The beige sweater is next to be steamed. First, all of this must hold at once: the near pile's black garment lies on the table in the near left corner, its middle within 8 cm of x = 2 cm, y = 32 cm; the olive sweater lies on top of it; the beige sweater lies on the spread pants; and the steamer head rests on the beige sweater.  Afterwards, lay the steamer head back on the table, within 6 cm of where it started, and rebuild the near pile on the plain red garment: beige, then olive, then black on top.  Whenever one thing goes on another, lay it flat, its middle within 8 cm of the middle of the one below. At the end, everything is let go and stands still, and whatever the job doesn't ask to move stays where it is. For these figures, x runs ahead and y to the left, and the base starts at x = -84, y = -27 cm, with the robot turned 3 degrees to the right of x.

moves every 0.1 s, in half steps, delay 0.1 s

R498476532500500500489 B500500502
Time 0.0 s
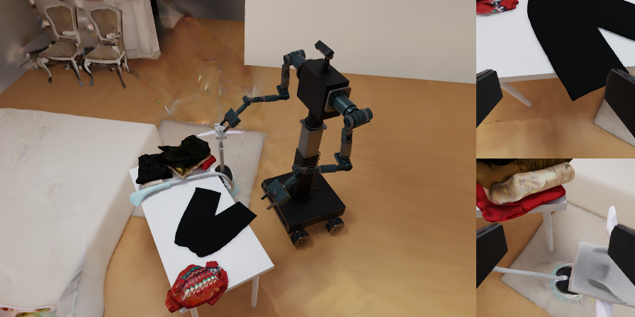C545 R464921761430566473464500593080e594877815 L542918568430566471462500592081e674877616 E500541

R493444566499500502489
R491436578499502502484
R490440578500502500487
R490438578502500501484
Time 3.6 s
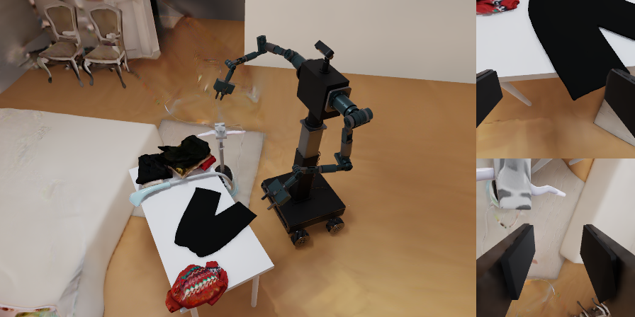C545 R455880810458590489413457477035e549804876 L542918568430566471461500592081e674877616 E500541

R538458728534502490500e575398549
R563456730527508487500e592410545
R585460724520512487500e604426542
R605472706515512484500e611444534
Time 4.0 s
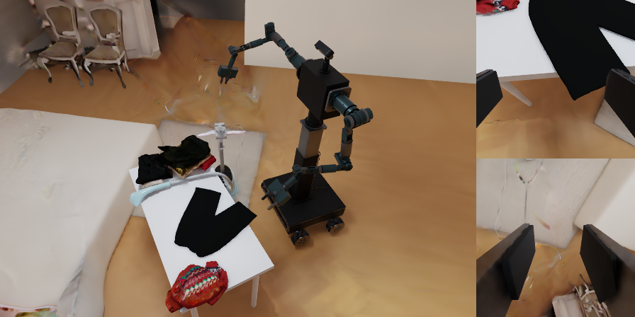C545 R466872859467594512409472470035e565783886 L542918567430566471461500592081e674877616 E500541

R622482685506514485500e614462526
R634494659501516487500e617476519
R642508634497516486500e613490513
R646522610492516488500e609502507
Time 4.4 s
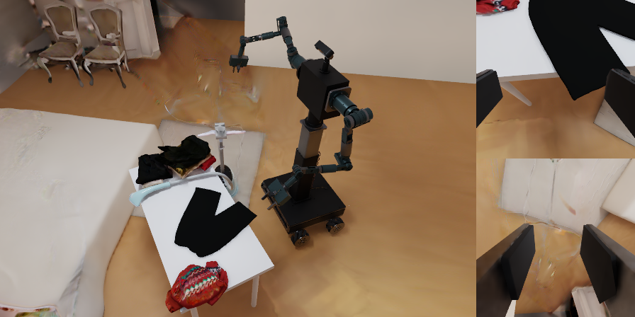C545 R493869897480596518404484478035e589775892 L542918568430566471461500592081e674877616 E500541

R640532582487514490500e601510501
R632540557487512490500e591518498
R619544537486512492500e580524493
R606544521485510494500e570524491
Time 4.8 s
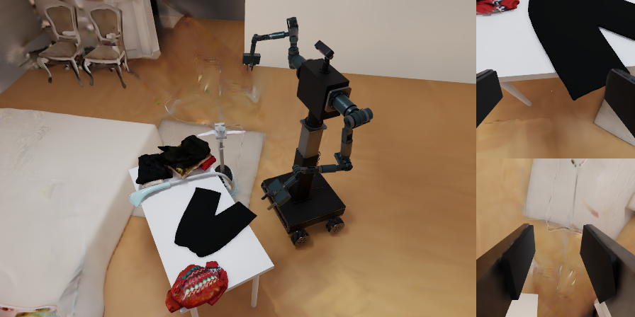C545 R523877913490599511401491488035e610777892 L542918568430566471462500592081e674877616 E500541

R587540509486508497500e558522491
R568534501488506497500e544520492
R546526497493504497500e531516493
R525514497e517510496
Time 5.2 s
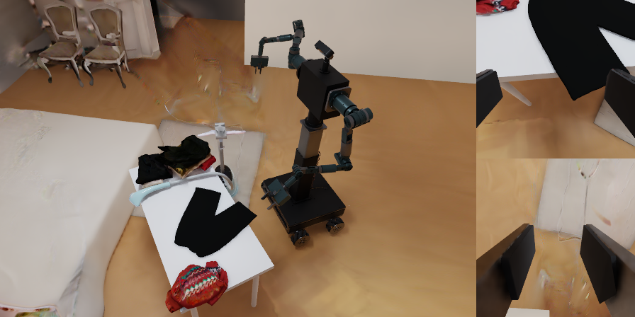C545 R541885914493600502400493494035e622781890 L542918568430566471462500592081e674877616 E500541

R509504499e507502498
hold
hold
hold
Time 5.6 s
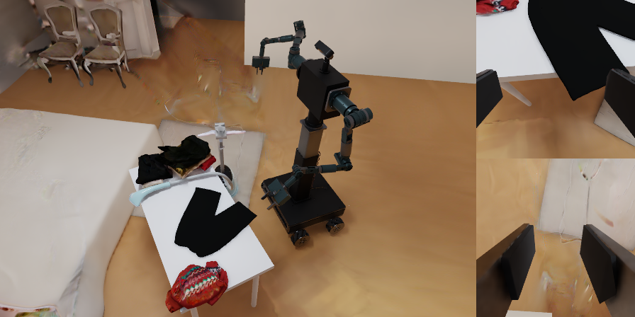C545 R543886914494600501400494495035e624782890 L542918568430566471462500592081e674877616 E497542

hold
E357538
E357538
E403514
E473501
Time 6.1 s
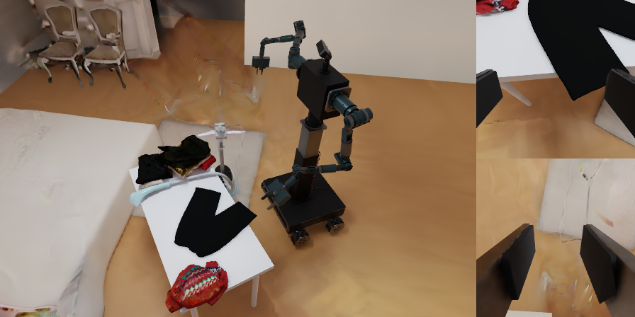C545 R543886914494600501400494495035e624782890 L542918568430566471462500592081e674877616 E476548

hold
hold
B504503502
B508505505
B513508507
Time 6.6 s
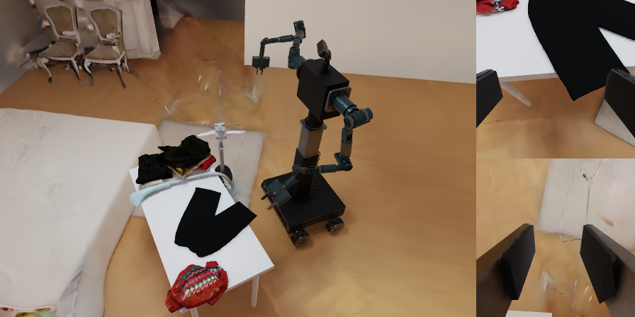C545 R543886914494600501400494495035e623782889 L542918567430566471462500592081e674877615 E472549

B515510508
B517511509
B517511509
B517511509
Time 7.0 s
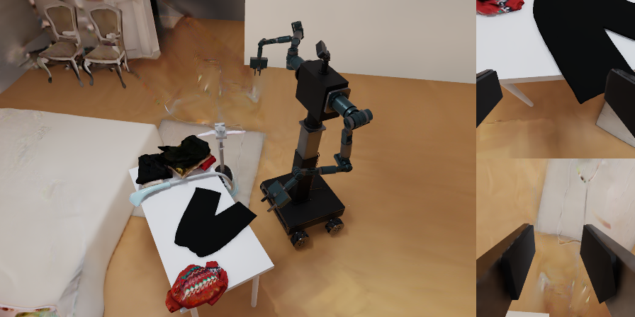C545 R537886909494600501400494493035e618782886 L542918563431566470460500592081e673877613 E472549

B516511509
B516511509
B516511509
B516511509
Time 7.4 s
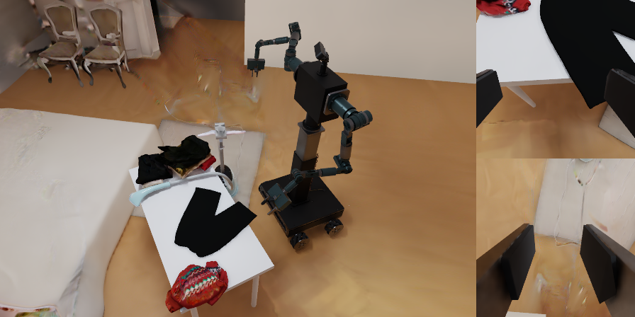C545 R531886903494600501401494492035e613782881 L542918557431566469458500591081e672877609 E472549

B516511509
B516511509
B516510509
B516510509
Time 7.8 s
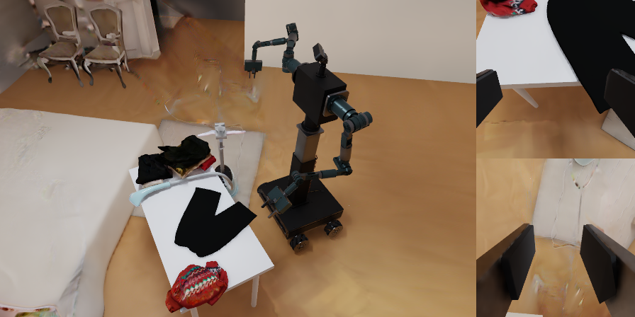C545 R525886897494600500401494490035e607782877 L542918551432566467457500590081e672877606 E472549

B517510509
B517511509
B517511509
B516511509
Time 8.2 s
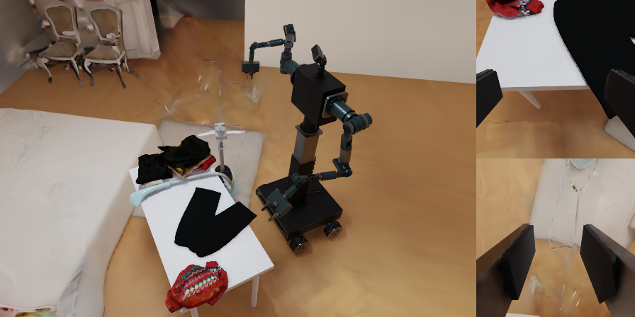C545 R519886891494600500401494488035e601782872 L542918545433566466455500589081e671877602 E472549

B516511510
B516511509
B516511509
B516511509
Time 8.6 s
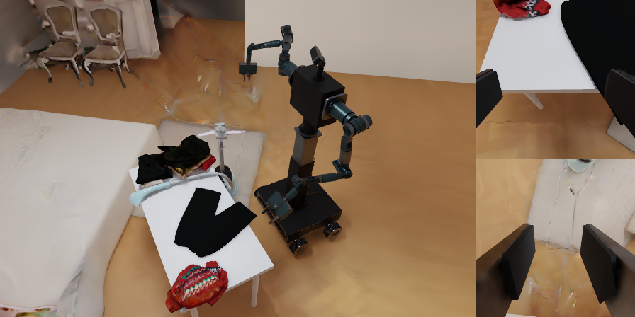C545 R513886884494600500401494486035e596782867 L542918539433566465454500589081e670877599 E472549

B516511509
B516510509
B517510509
B517510509
